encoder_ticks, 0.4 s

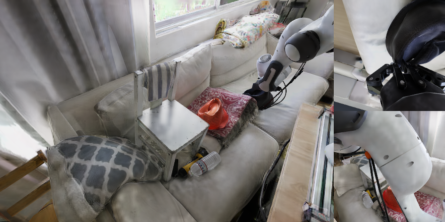R joints -39 88 -28 -70 -18 166 66, 331 -651 165, -20 -50 -84, 97 -1 -23, 17. Camera 272 534 900, 48 -54 -69, -78 -62 -6
1609,3047,1730,1256,1840,3942,2803,17

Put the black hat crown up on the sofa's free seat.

1592,3051,1748,1270,1853,3924,2792,16
